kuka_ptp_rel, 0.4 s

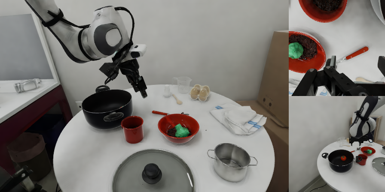R joints 23 35 -22 -116 2 162 36, 654 -6 162, 23 -16 -96, 53 85 -2, 73. Camera 141 -357 456, 75 49 -44, 51 -86 -8

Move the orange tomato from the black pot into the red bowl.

PTP_REL {A1 6.95, A2 0.89, A3 -2.67, A4 0.58, A5 -0.40, A6 -1.54, A7 8.28}
GRIP(71.9)
